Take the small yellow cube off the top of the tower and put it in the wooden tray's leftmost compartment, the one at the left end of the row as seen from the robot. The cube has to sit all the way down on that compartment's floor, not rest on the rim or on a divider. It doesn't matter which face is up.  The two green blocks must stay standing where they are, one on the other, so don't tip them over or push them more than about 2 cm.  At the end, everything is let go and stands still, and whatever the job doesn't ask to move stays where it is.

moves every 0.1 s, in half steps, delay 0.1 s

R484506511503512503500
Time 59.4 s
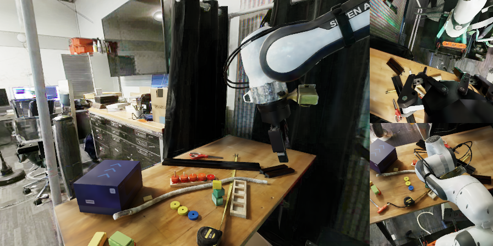C514 R569559369532595494449512415082e628467287

R466512522505524504500
R445518535508536508495
R432522545507546510495
R425524552507550510493
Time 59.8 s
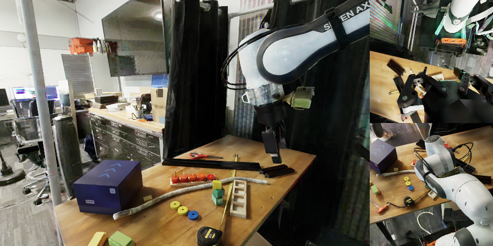C514 R564561371528596494438513423077e625466290

R421524555507552510500
R420526557509554510495
R421526555509554510500
R421526555509554510500
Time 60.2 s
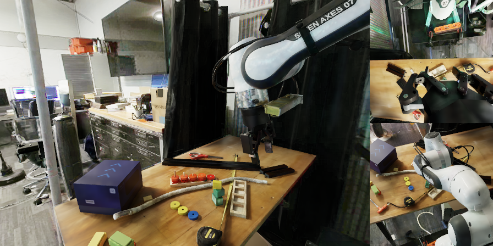C514 R554566378521598492420512442071e618465297

R422526553509554510500
R422528553509554510500
R422530553509554510500
R425534552507554510493
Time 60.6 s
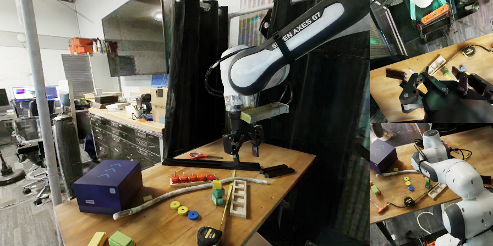C514 R544570385514599493407510465071e611464304

R425536552507552510493
R426538553509552510492
R430540550509552510500
R446530538505538509500
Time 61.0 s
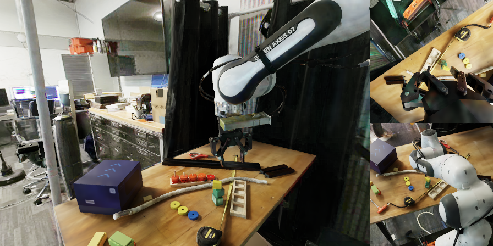C514 R534576392508600496401507490062e605465311

R453528532503534508500
R459524528503532508500
R462522527504530506500
R466520522504526506500
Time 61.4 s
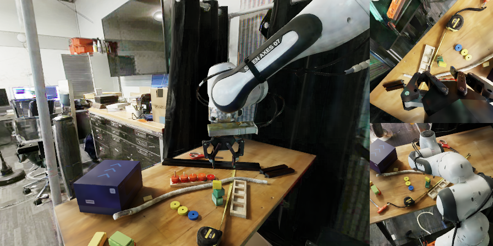C514 R529581395504600498400504505062e601466316

R474514519502520505500
R479512517500516504495
R482510516500516504495
R481512513502516505500
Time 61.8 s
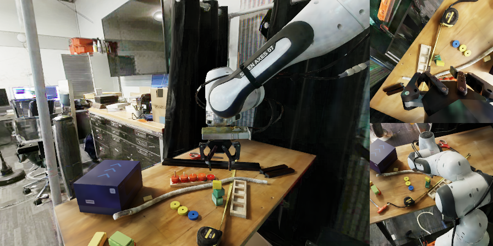C514 R527583397503600499401503512057e599466318

R481514513502516505500
R482514512502516505500
R484514511501514503500
R488508508501510503500
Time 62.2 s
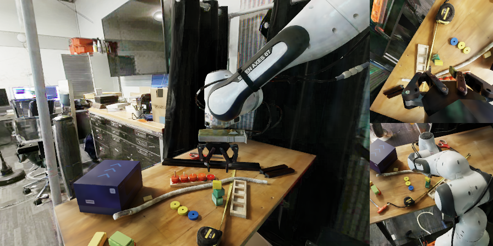C514 R525586398501600500402501519057e598467319

R490504507501506503500
R492500508
R493498506
R493498506
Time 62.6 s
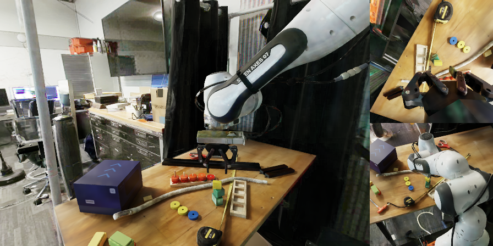C514 R524586398501600500402501520057e598467320

R494498504
R496498505
R496498505
R497500503
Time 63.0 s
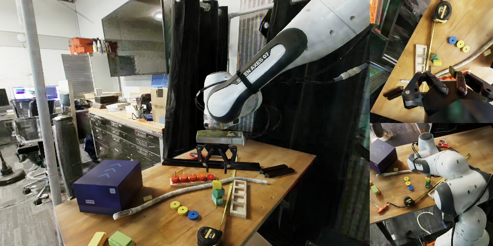C514 R524586399500600500402500521057e598467320

hold
hold
hold
hold
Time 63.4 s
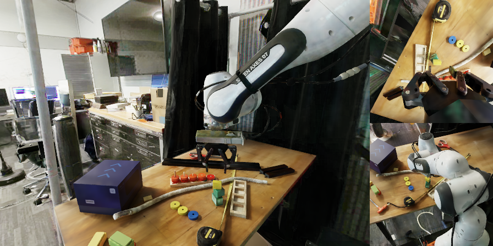C514 R523586399500600500402500521057e597467321

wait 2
R503518499
R505534498500502500500
R506546496
R510544493
R510540493
R510532493
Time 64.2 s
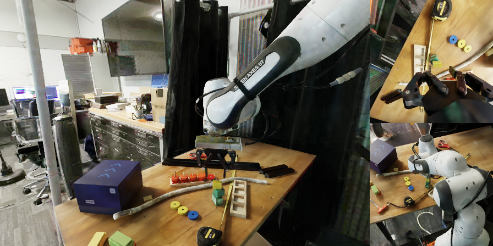C514 R523592399500600500402500522057e595468323

R509526495
R509522495
R509522495
R511522496
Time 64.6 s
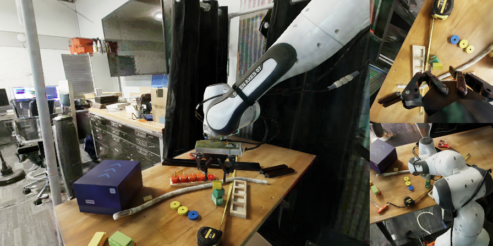C514 R523596399500600499403500522057e594469325

R511522496
R511516496
R511510496
R511506496
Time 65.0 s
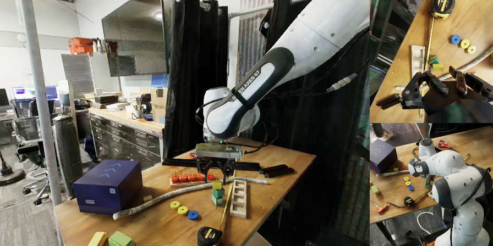C514 R523598399500600499403500522057e593470326

R511502496
R511502496
R510500498
R509496500
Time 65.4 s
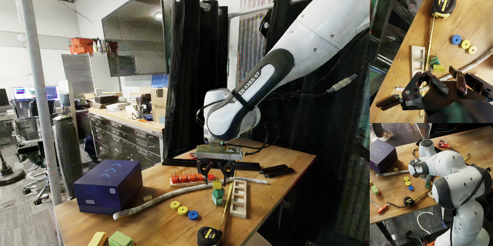C514 R523599398500600499403500523057e593470326

R506494501
R506494501
R504494500
R503496499
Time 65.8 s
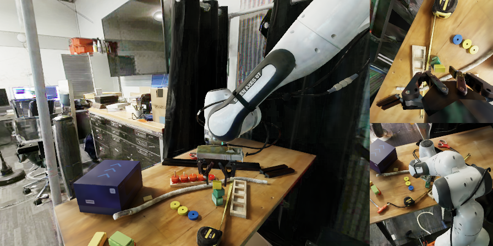C514 R524599398500600500403500522057e593469326

hold
hold
hold
hold
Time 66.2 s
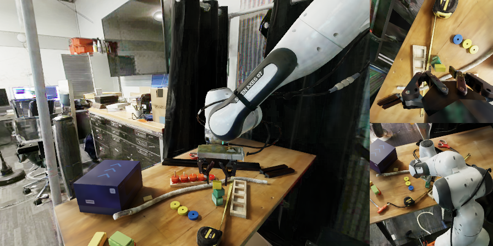C514 R524599398500600500403500522057e594469325

hold
R498500499498502499460
R498500499498502499460
R498500499498502499460
R498500499498500499460
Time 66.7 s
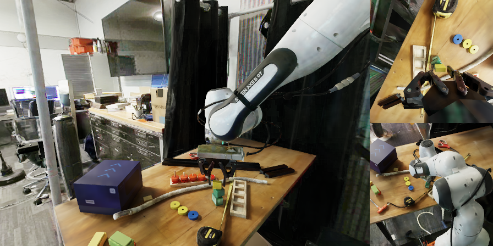C514 R524599398500600500403500523036e594469325

R498500499498500499464
R498500499498500499468
R498500499498500499469
R498500499498500499468
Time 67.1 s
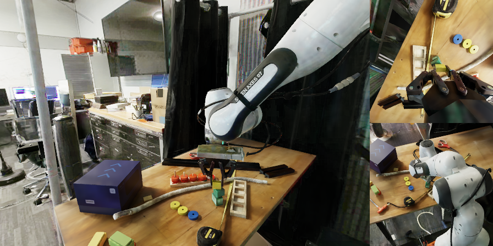C514 R524599398500600500403500523031e594469325

hold
hold
hold
hold
R501490498500494500490
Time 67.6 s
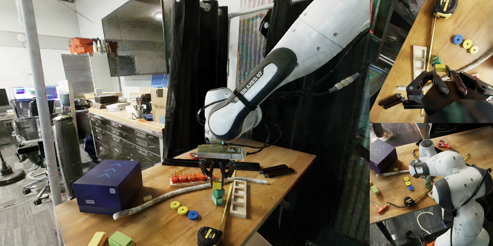C514 R525598398501600500403501523031e594469325

R503478497500486500490
R510472491500470500490
R518468488499456502490
R526470481501448503490
